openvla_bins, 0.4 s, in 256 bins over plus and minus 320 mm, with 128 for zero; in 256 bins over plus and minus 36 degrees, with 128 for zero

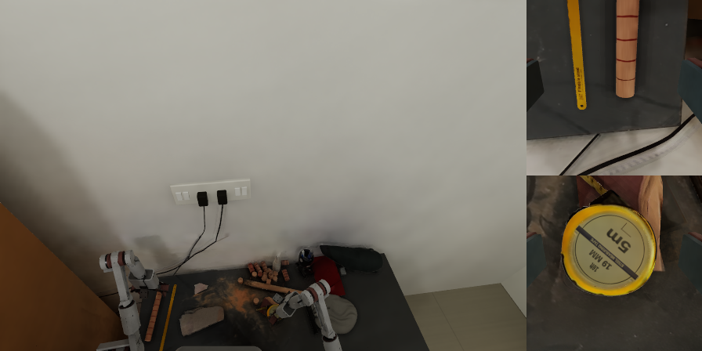R 54 554 1154, -27 51 82, 63 -55 55, 78. L -441 485 1136, -2 70 72, -100 -1 -2, 78. Camera 1275, 2 -70 -72

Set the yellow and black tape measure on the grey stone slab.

127 130 129 128 120 120 255 128 128 128 128 128 128 254
